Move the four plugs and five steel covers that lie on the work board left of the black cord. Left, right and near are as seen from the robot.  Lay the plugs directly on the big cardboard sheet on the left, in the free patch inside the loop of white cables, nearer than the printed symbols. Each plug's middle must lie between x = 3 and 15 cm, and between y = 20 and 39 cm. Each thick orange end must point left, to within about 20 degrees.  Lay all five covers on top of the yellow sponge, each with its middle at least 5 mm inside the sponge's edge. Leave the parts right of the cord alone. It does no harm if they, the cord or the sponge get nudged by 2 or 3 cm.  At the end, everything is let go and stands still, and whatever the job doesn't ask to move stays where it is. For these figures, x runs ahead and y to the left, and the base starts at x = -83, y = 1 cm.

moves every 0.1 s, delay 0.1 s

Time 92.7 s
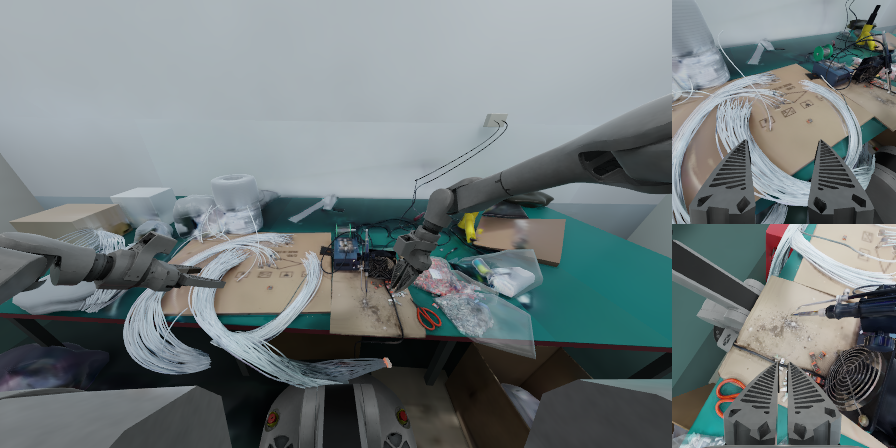C528 R552629366469594487457498590014e609509307 L399609362534571562588500452119e382557228 E500527

R488510484498487500500
R492510489499491500500
R496511493499494499500
R496510495499495500500
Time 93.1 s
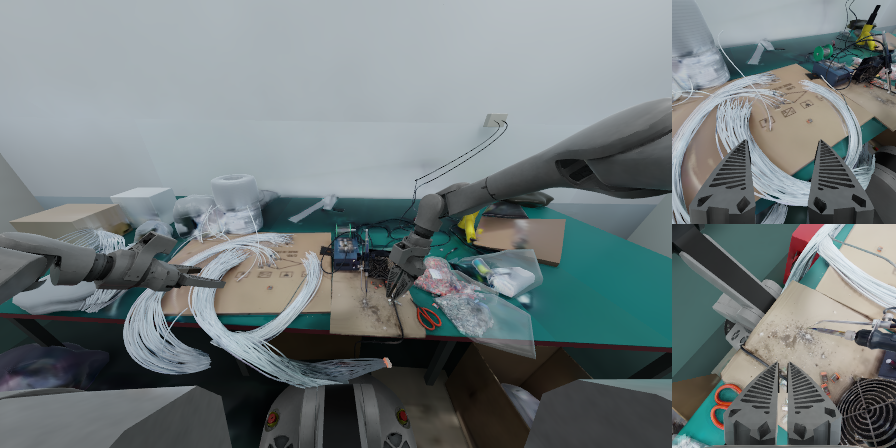C528 R549633361471594481445500584014e606511310 L399609362534571562588500452119e382557228 E500527

R497508496500496500500
R499507496500497500500
R498506497500497500500
R498504498
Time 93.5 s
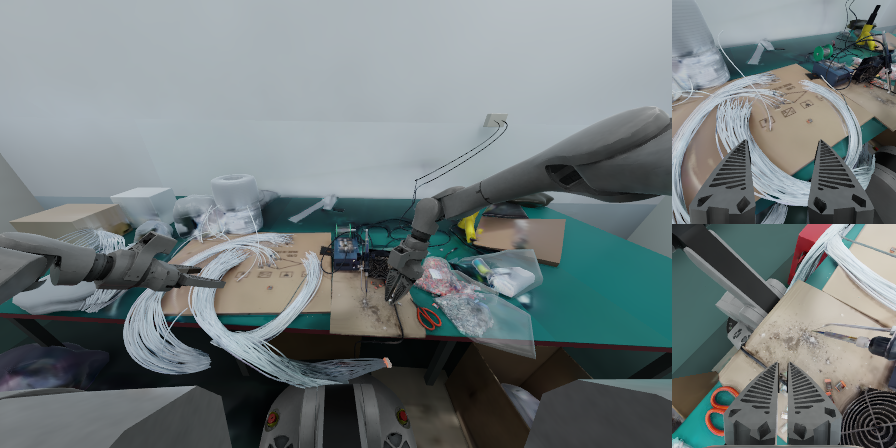C528 R548635360472594479441500581014e605513312 L399609362534571562588500452119e382557228 E500527

R500504500
R501504501
R500504501
R500504501
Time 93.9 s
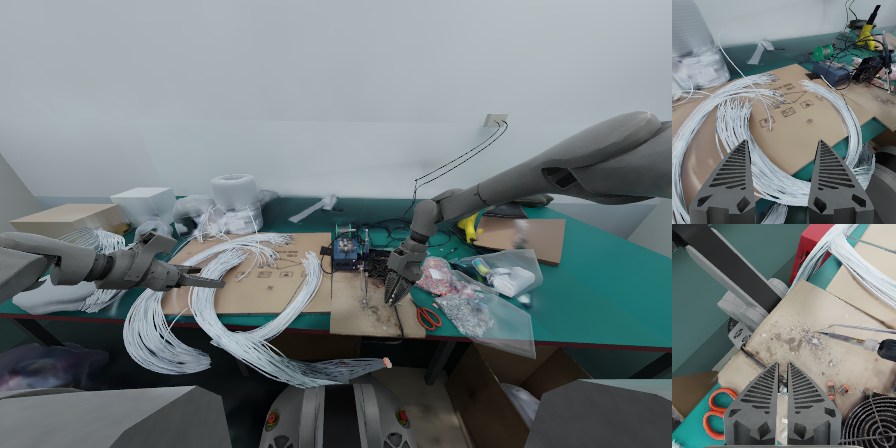C528 R547637359472594479441500581014e605514312 L399609362534571562588500452119e382557228 E500527

R500503502
R500502502
hold
hold
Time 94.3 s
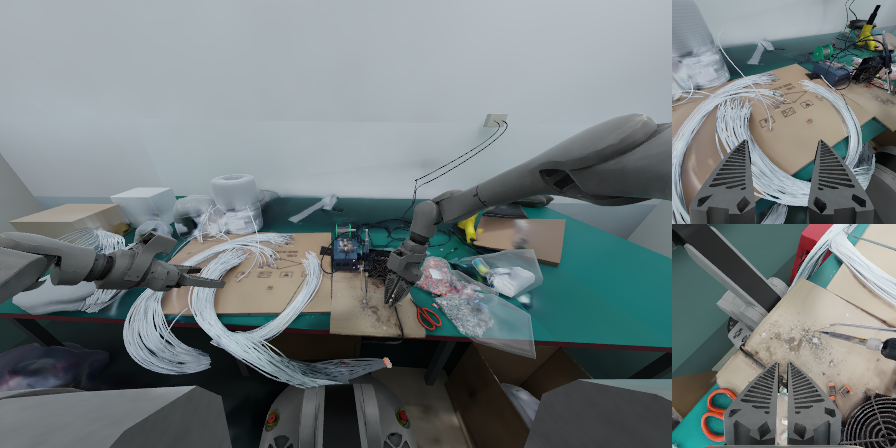C528 R547637359472594479441500581014e604515312 L399609362534571562588500452119e382557228 E500527

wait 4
R501502501500501500500
R502504502
R503504502500502500500
R503502502
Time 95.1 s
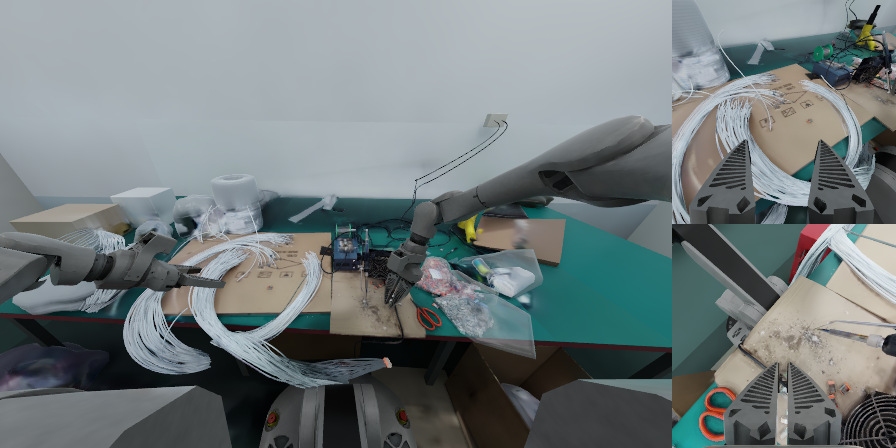C528 R548638360472594480441500581014e604515312 L399609362534571562588500452119e382557228 E500527

R504500502
R503501501
R501502499
R501502498
